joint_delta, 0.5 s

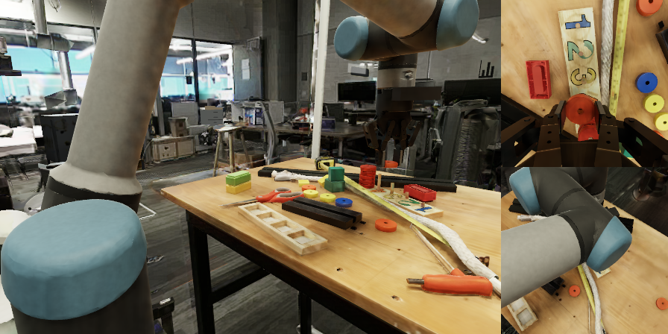R joints -192 -70 88 -108 -90 107, 633 7 96, 0 0 -100, -88 47 0, 33. Camera -40 -308 244, 62 75 -23, 77 -64 -3

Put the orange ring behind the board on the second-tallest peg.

R516502511487500441488
